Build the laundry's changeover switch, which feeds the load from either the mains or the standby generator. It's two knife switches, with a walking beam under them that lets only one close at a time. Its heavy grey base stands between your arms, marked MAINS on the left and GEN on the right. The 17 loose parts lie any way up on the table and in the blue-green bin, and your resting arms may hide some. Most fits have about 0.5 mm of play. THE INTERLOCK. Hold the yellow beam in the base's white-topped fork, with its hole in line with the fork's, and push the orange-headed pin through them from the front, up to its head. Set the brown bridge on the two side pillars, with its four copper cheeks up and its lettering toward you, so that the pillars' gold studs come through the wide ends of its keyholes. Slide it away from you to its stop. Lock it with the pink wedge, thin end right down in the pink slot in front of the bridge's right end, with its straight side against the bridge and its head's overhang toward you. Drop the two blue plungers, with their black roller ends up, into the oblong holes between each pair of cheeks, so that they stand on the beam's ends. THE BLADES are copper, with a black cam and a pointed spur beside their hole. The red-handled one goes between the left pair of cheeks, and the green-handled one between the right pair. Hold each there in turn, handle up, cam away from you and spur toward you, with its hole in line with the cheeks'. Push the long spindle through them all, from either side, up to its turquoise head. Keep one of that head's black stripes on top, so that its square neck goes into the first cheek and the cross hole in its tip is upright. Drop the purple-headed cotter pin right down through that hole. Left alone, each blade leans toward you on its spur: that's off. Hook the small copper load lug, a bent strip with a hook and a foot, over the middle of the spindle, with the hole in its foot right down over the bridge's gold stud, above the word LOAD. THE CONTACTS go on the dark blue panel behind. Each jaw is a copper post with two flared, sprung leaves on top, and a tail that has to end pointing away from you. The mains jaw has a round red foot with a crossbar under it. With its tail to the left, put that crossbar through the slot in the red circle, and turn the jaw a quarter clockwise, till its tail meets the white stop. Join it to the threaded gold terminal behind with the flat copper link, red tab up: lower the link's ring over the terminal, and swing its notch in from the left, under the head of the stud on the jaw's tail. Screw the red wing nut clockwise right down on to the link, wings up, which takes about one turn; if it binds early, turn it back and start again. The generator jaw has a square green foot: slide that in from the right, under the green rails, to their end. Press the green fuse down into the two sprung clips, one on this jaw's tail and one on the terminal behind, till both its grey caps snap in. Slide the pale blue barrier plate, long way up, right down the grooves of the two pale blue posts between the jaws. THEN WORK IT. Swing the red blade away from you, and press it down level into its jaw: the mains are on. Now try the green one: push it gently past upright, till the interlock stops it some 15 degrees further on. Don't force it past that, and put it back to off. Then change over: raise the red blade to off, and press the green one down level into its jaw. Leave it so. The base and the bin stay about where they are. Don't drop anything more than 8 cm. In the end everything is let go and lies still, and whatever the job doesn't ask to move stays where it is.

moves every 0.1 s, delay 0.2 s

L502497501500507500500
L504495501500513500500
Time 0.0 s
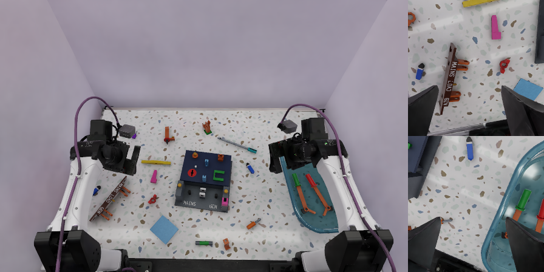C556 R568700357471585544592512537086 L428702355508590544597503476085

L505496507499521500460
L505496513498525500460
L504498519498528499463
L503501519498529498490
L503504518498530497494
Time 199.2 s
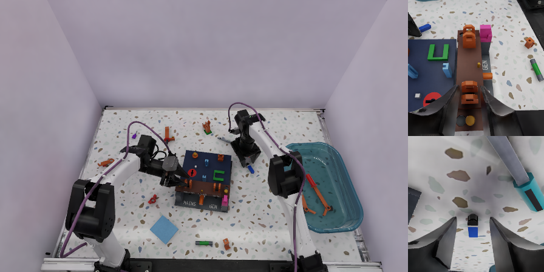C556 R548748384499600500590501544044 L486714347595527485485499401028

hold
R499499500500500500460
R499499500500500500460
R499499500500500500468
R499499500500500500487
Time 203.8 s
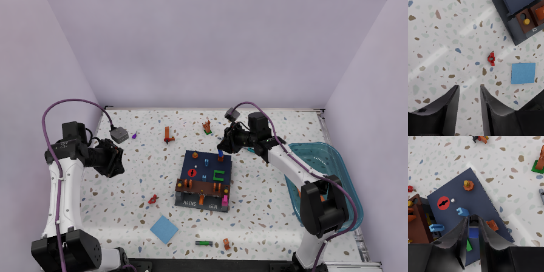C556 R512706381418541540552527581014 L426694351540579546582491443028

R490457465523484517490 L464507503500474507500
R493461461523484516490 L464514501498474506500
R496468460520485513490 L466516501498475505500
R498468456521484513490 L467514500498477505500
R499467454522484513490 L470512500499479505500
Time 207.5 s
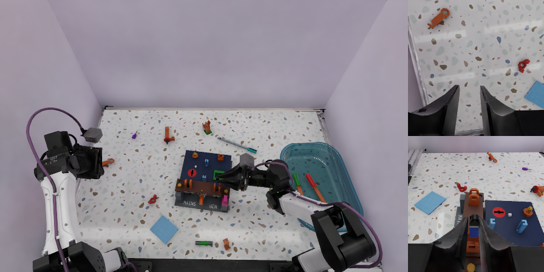C556 R511701344401499512512496599014 L408696350507582557599500486028

R500502501
R500503501
R500503501
R500504501
R500505501
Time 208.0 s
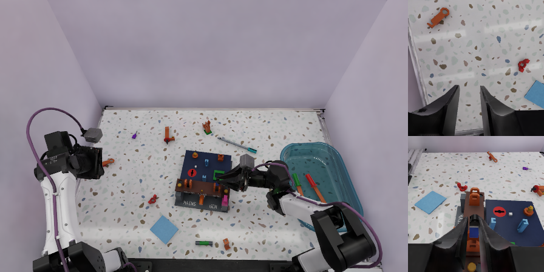C556 R511701344401499512512495599014 L408697350508582557599500486028

R500505502
R500506502
R500507502
R500507502
R500506502
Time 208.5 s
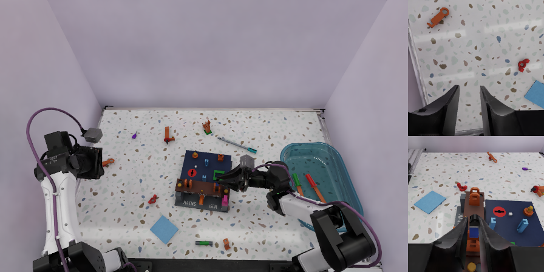C556 R511702344401499512512495599014 L408697350508582557599500486028

R500506502
R500506502
R500506501
R500506501
R500508502
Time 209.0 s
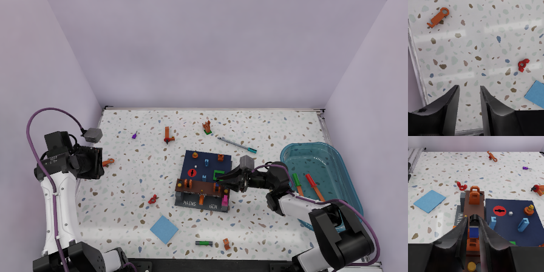C556 R511703344401499512512495599014 L408697350508582557599500486028

R500510502
R500512502
R500512501
R499511502
R499511502
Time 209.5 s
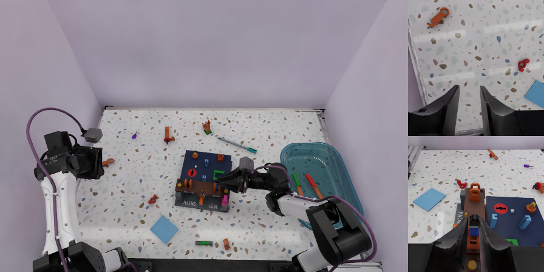C556 R511706344401499512512495599014 L408697350508582557599500486028

R499511502
R499511501
R499510501
R499510501
R499511501
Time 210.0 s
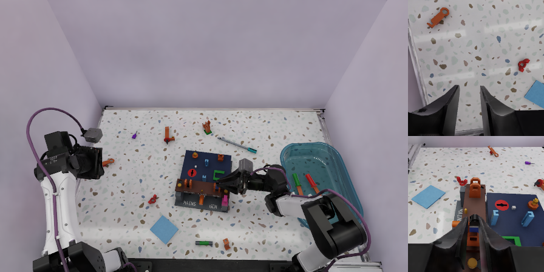C556 R511709344401499512512496599014 L408697350508582557599500486028

R499511501
R499508501
R499505501
R499503501
R499503501
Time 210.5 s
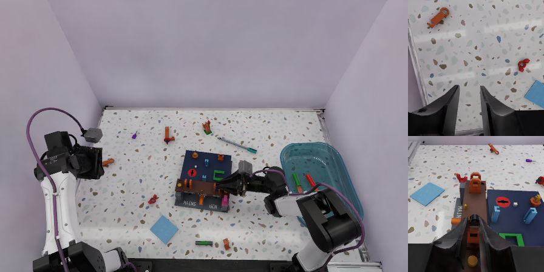C556 R511712344401499512512495599014 L408697350508582557599500486028

R499503501
R499503501
R499502500
hold
hold
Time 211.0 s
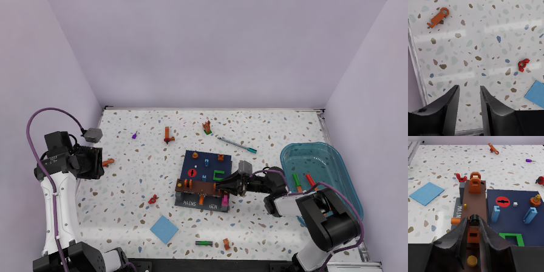C556 R511712344401499512512495599014 L408697350508582557599500486028

R499501500499500499516
R500501501499500499516
R500501501499500499515
hold
hold
hold
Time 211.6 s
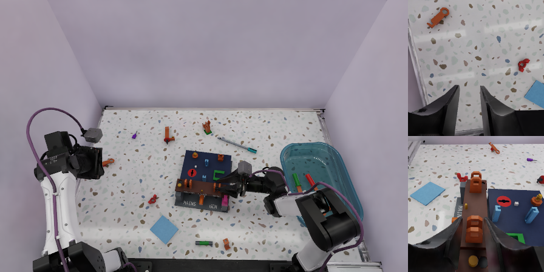C556 R511713344401500512512497599028 L408697350508582557599500486028

R500498501
R503496499501499500500
R506495497501498501500
R513490497
R521486498501500501500
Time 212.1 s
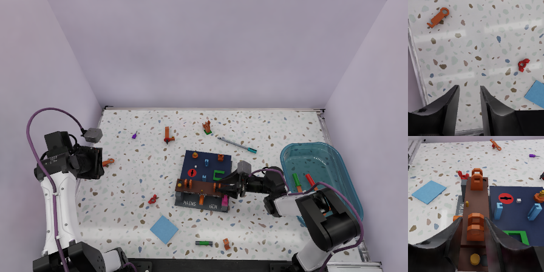C556 R511714344401501512512499599028 L408697350508582557599500486028

R529481507500505500506
R533480514498510499506
R534484520495514497500
R534487524493516496500
R530490525493515496500
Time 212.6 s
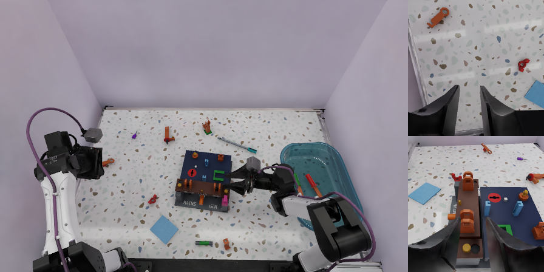C556 R520707347402500520520497598034 L408697350508582557599500486028

R532488528494517496500
R536487528494519495500
R534487524495518495500
R538484521496518495500
R540484518495519495500
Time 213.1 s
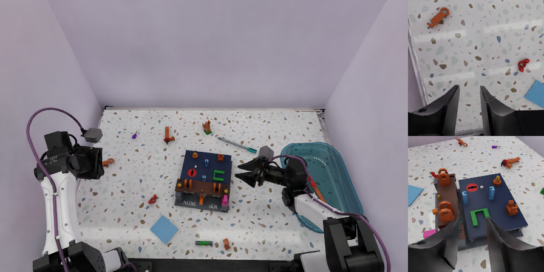C556 R532702356408507539540504592034 L408697350508582557599500486028

R537488515495517495500
R540486511495518494500
R542486507495518494500
R539488505495517494500
R543490503496518494500
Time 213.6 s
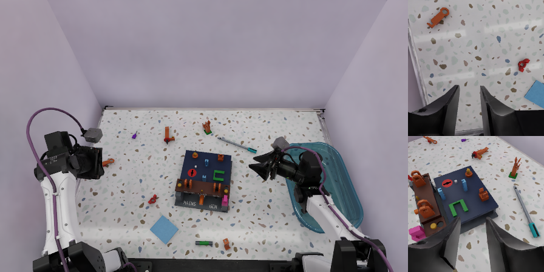C556 R545697361420515557559506581034 L408697350508582557599500486028

R544493501496518493500
R540496500497516494500
R541503500497517493500
R540510499498516493500
R539515499497516493500
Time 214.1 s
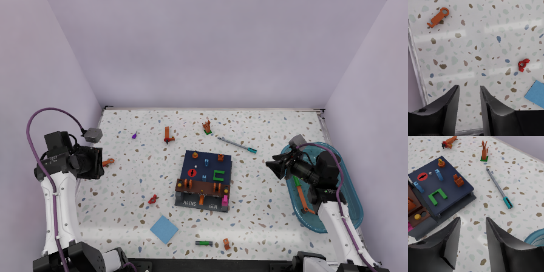C556 R560695361436524573575505565034 L408697350508582557599500486028

R541523496496516494500
R538531492494515494500
R539537490493515494500
R539537488492516494500
R538536487493515494500
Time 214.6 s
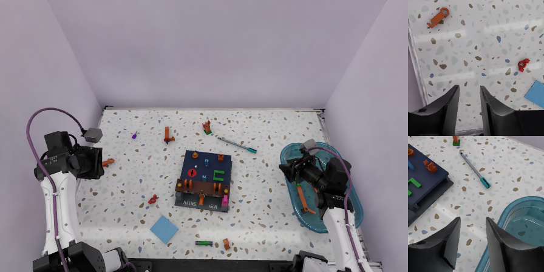C556 R574702359453533582587502549034 L408697350508582557599500486028

R537535485493515494500
R527525489495511495500
R526525487495510495500
R526526485494511495500
R531532480493513495500
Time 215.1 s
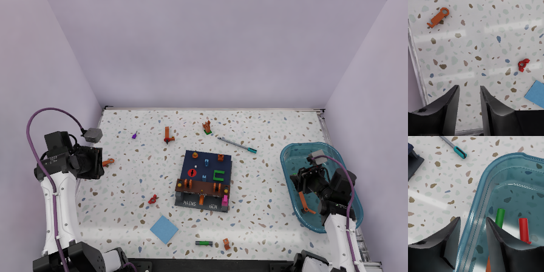C556 R585713355469543585594501534034 L408697350508582557599500486028

R525526484494510496500
R525525484495510495500
R525524485496510495500
R523523485497510495500
R518523491498507496500
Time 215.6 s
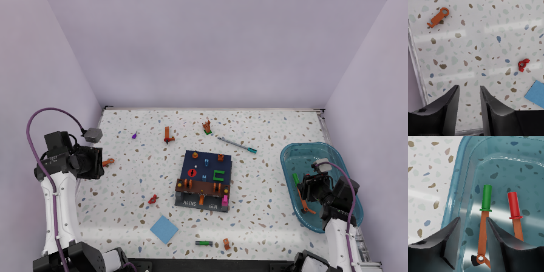C556 R595723348483551584598499521034 L408697350508582557599500486028

R512519499501504497500
R510517504502503498500
R508516504
R506511505502501499500
R505507505
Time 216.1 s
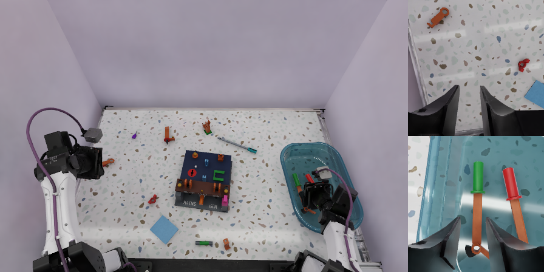C556 R598732345488557582599499515034 L408697350508582557599500486028

R504506504502500500500
R502507503
R501508502501500500500
R501509502
R502506502
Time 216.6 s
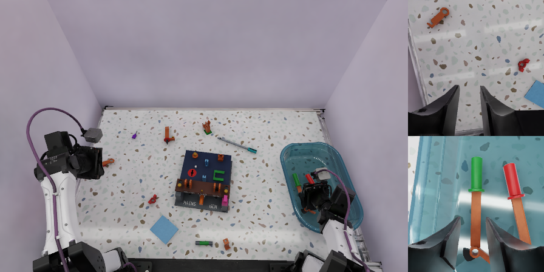C556 R598735345488557581599499514034 L408697350508582557599500486028

R502503502
R502501502
R502500502
R502500502
R502500502
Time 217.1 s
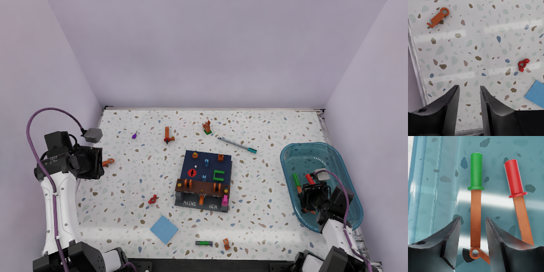C556 R598736345489558581599500514034 L408697350508582557599500486028

R502500502
R501500501
hold
hold
hold
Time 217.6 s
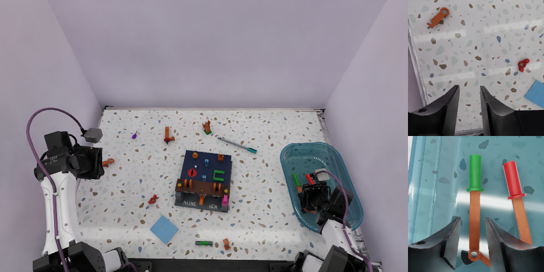C556 R599737346489557582599498514034 L408697350508582557599500486028

hold
hold
R498507505499501502500
R498512510
R498516513498501502500
R499512512
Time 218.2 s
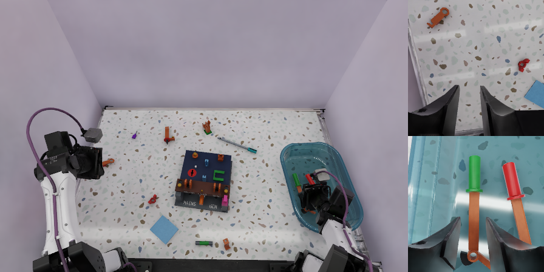C556 R599738346489557582599499514034 L408697350508582557599500486028

R500505513
R501502513502502498500
R501502513502502498500
R501503512501502498500
R501502510501502498500
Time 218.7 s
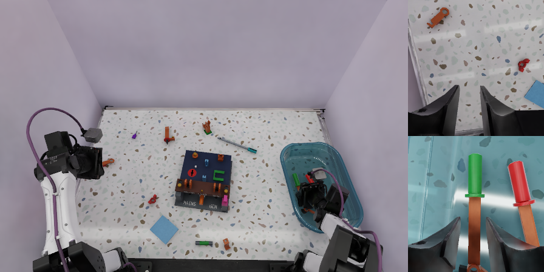C556 R598743349487558580599502514034 L408697350508582557599500486028

R501501510501502498500
R501502510
R501501508
R501501505
R500501503
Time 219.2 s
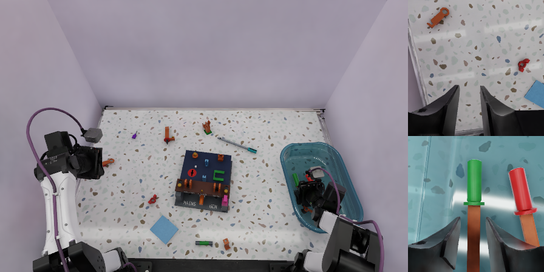C556 R598744352488557582599500514034 L408697350508582557599500486028

R500502502
R500501502
R500501502
hold
hold
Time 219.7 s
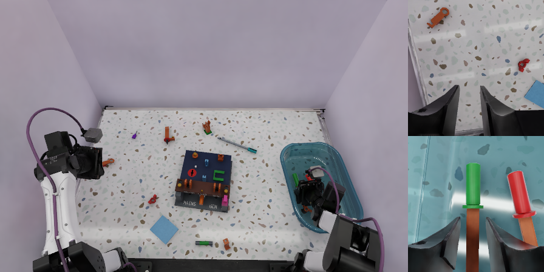C556 R598744353489557582599499513034 L408697350508582557599500486028

hold
hold
hold
R500501499499500501466
R500501499499500501466
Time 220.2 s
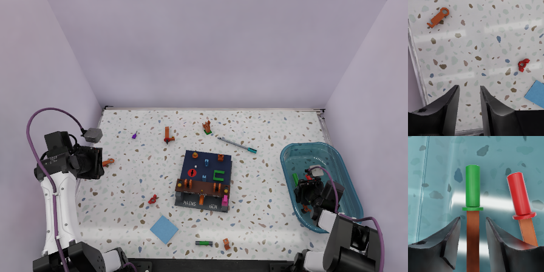C556 R598744353490557581599500513034 L408697350508582557599500486028

R500501499500500500478
R499501498500500500485
R499501498500500500485
R499501498500500500485
R499501498
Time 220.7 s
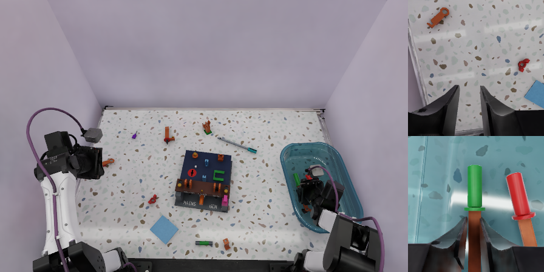C556 R598744353490557581599499512016 L408697350508582557599500486028

R499501498
R499501498
R500501498
R499501498
R499501498
R500501498
R499501499
R499501499
R500501499
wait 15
L503497502500499498500
L506494503501498497500
L513492508501496493517
L520489512502494490517
L531489520500492485512
L538491525498490481500
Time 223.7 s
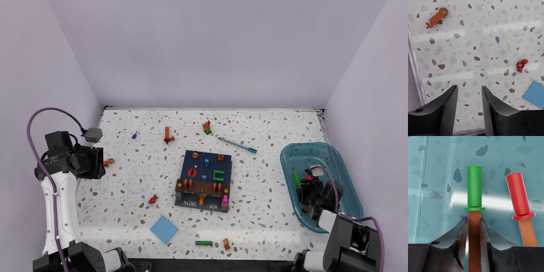C556 R598744353490557582599499512016 L410696351509582557599498488045

L530495522497492484500
L531499521495491483500
L534498521495490482500
L537496523495490482500
R499500499 L543497523494491481500
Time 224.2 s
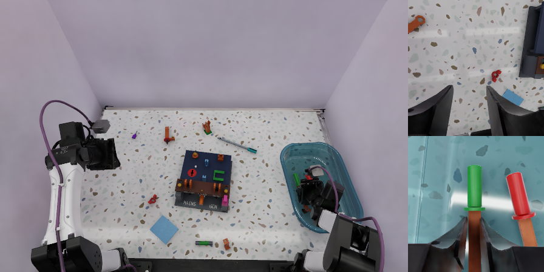C556 R598744353490557582599499512016 L422694358517581556598482496045

R499498498499500501490 L543497523493490481500
R499497498 L543497523492490482500
R499493497 L546497523491490482500
R498490498 L547498521491490482500
R499486500 L548499519490490482500
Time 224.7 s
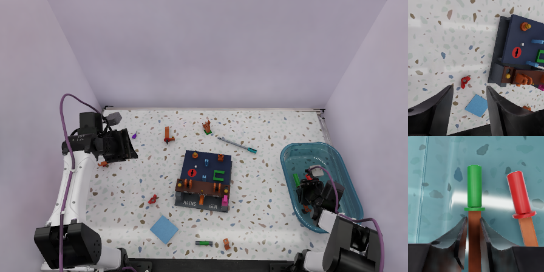C556 R598744352490558581599500512016 L438695365528582550593464506045

R500479505 L549499517489489483500
R502472510503499498490 L549498518489489484500
R503465515505499497490 L550499517489489484500
R505465519507499497490 L536498513492491487500
R504457524508498496490 L536499512491491488500
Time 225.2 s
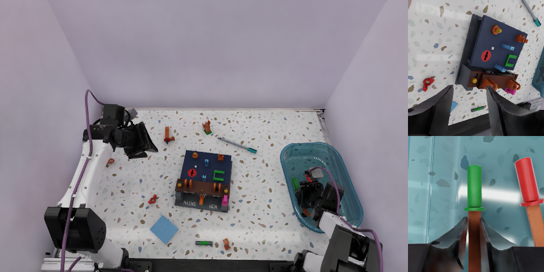C556 R596743348488563577599504512016 L456696369538582542585451519045

R502452527509496495490 L539499512490491488500
R500446529509495494490 L547499513489491488500
R501451527510496494490 L540501509491493490500
R499448525510495494490 L539502507490493490500
R496445523510494494490 L540501507489492490500
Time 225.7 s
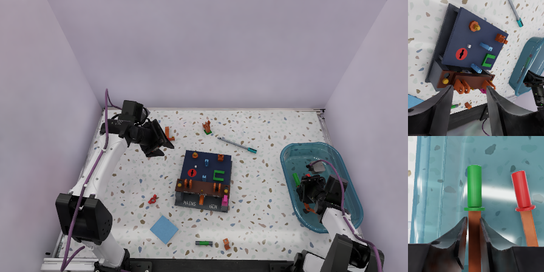C556 R595734352487563576599503514016 L471697371544582535577445531045

R494435525511493493490 L547501508488491489500
R496440525512494493490 L539502507490493491500
R495440521512494492490 L540503503489493491500
R494442517511494493490 L540502504488492491500
R491435517512494492490 L546502504487491491500
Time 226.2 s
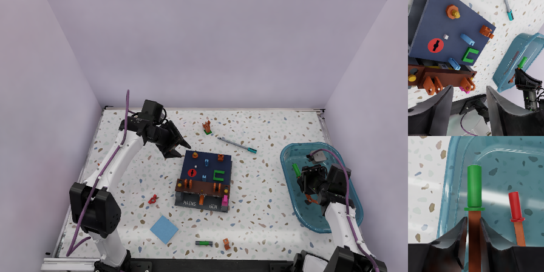C556 R593723355484562577598501519016 L485699370549583528571444543045

R494440518513495492490 L539502503489493493500
R492442521516494491490 L540505499488493493500
R491445523518493491490 L540504499488492493500
R488441527520492490490 L546505498486492493500
R491442527520493491490 L538505499489493494500
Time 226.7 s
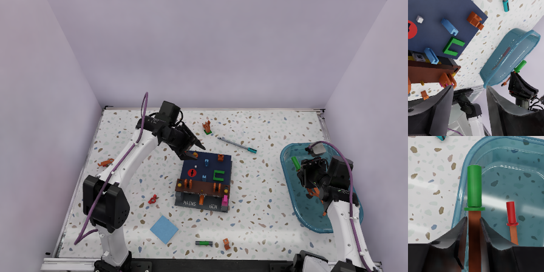C556 R589712356482560578597497525016 L498700369553582521563446555045

R483450532522491490490 L537508498489494495500
R475460535523488490490 L535511498490494496500
R471465538524487490490 L534511500491495496500
R468475538524487491490 L530516502493496498500
R468484535522488491490 L524518503494497498500
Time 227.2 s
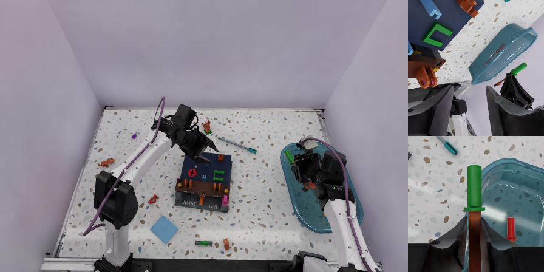C556 R580705362475553581592488537016 L511704367555582514558450564045

R463488533522487492490 L519519506496498499500
R474480530521491494490 L513514507497498499500
R473477528523491495490 L512515505497499499500
R470476526524491495490 L512515503497499500500
R459481525524488495490 L512517503
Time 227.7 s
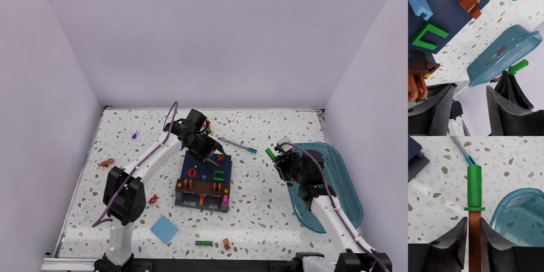C556 R568712367466550580585480549016 L517710366555583510558454567045

R468478523521490496490 L511515502
R468477520522491497490 L508512502
R467475518523491498490 L505509502
R457479514524488498490 L503509502497499500500
R465478514521490499490 L503510501497499501500
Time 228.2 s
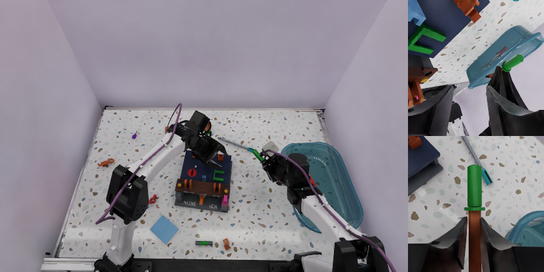C556 R556717368458545579577471557016 L519712367555583510558453567045

R468477512521491500490 L503509501497499501500
R467476510521491501490 L502508501
R461479507521490501490 L502503501
R462483504518490501490 L502498501
R469480506517492502490 L502496500
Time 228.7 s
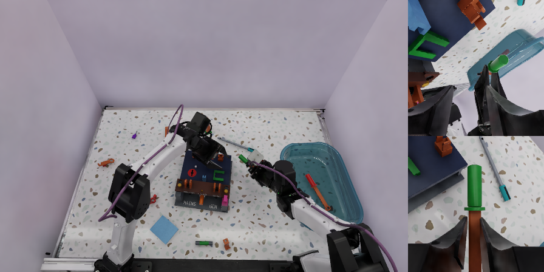C556 R543723365448542574567466566016 L519715367554584508558456569045

R476476509517494503490 L501496500
R480474511517496503490
R482475511516497503490
R484476510515497503490
R485475510514497503490
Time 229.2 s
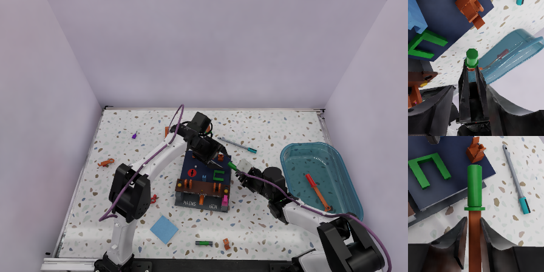C556 R535728362442541571560463571016 L520714367555583508557456569045

R486476510513497503490
R486476510513497504490
R486477509512497504490
R487477510512498504490
R487474511513498504490
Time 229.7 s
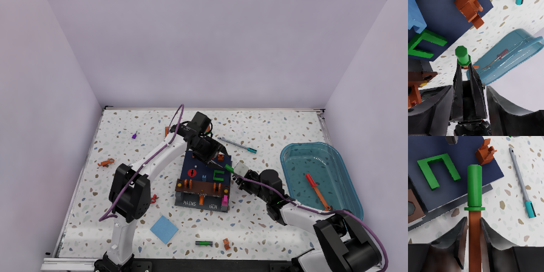C556 R533730361441541569558462572016 L520714367555583508557456569045

R489472513513498504490
R490472513513499504490
R491471513513499504490
R491471513513499504490
R492473513512499504490
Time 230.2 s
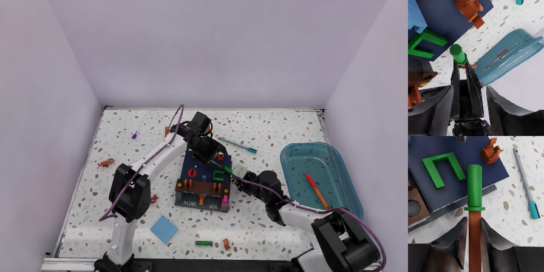C556 R532730360440541569557462573016 L520714367554583508557456569045

R493476511510500504490
R495480510508500503490
R496484507506500503490
R497488506504500502490
R498492504
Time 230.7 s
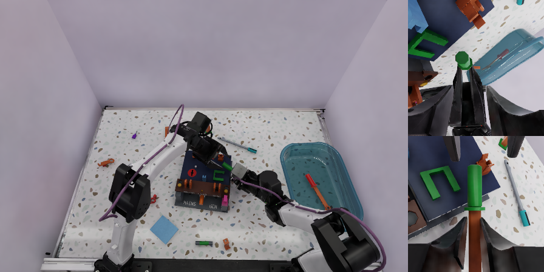C556 R531726362439534571557457570016 L520714367554584508557456569045

R498494503
R499497502
hold
hold
hold
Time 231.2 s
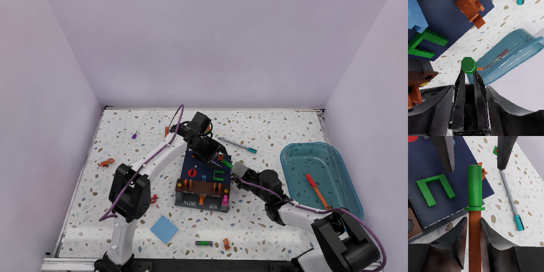C556 R530723364438531572558456568016 L520714367554584508557456569045

hold
L503505500
L507510500
L510515501
L512519501
L513523501
L511527502
L509529502498499502500
L506527502498499503500
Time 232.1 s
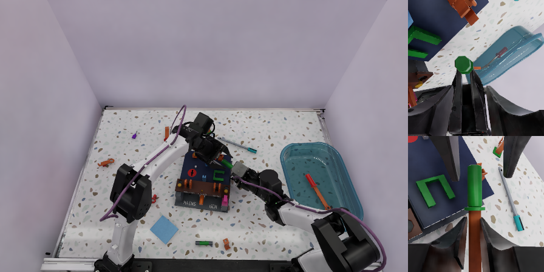C556 R530723364438531572558456568016 L523715367556582509557453567045

L505525501498499503500
L505524502498499503500
L504522502
L504521503
L505519503
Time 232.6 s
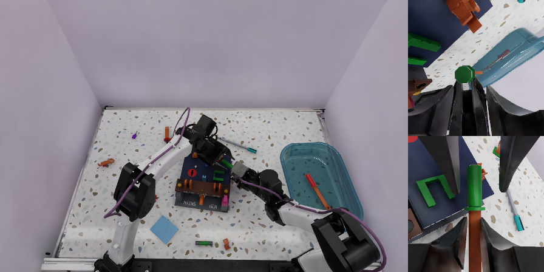C556 R530723364438531572558456568016 L525719367555583507558455568045

L504517503
L504517503
L503516503
L502516503
L502516503
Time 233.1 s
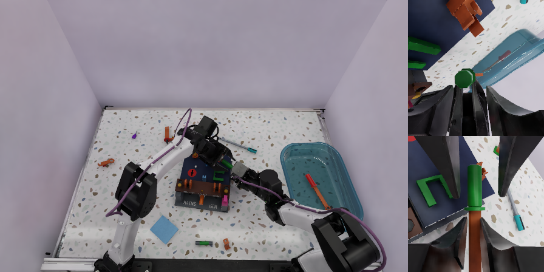C556 R530724363438531572558456569016 L525720367555583507558455568045

L501516503
L501514502
L500511501
L499506500
L499504499
L498503499
